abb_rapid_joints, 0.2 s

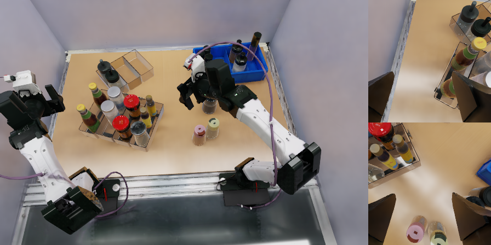R joints 31 67 64 -29 -12 -8, 287 -95 258, 60 61 -52, 72 -70 0, 85. L joints 35 48 51 -25 24 9, 274 419 269, 92 14 -36, 15 -99 1, 86. Camera -200 -49 955, 46 -2 -89, -6 -100 0
T_ROB_R: MoveAbsJ [31.1,67.5,64.3,-28.7,-12.0,-8.0], vmax, fine, tool0;
T_ROB_R: g_MoveTo 84.9;
T_ROB_L: MoveAbsJ [35.2,48.5,50.7,-24.5,24.4,9.0], vmax, fine, tool0;
T_ROB_L: g_MoveTo 85.9;

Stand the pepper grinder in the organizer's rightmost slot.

T_ROB_R: MoveAbsJ [29.4,66.7,66.9,-32.6,-14.8,-9.3], vmax, fine, tool0;
T_ROB_R: g_MoveTo 85.4;
T_ROB_L: g_MoveTo 86.2;
